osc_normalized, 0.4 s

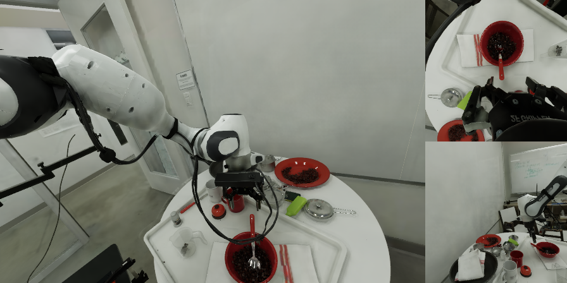R 590 -141 144, -19 -9 -98, -49 87 1, 83. Camera 293 -458 615, 56 74 -39, 70 -66 -25

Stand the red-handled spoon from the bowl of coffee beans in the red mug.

[0.002, 0.000, 0.006, 0.002, -0.003, 0.002, -1.00]
